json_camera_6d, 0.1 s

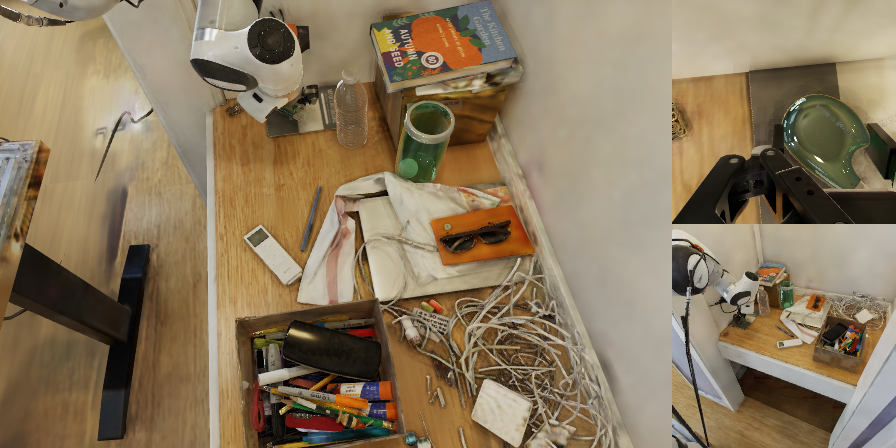R -110 -271 979, -4 -1 100, 100 -6 4, 62. Camera 769, 0 -46 -89
{"arm": {"position": [-0.110, -0.271, 0.979], "rotation": [-0.055, -0.998, -0.007, 0.998, -0.055, 0.041], "gripper": 0.062}}

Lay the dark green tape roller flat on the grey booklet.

{"arm": {"position": [-0.106, -0.272, 0.983], "rotation": [-0.063, -0.998, -0.016, 0.997, -0.063, 0.033], "gripper": 0.022}}
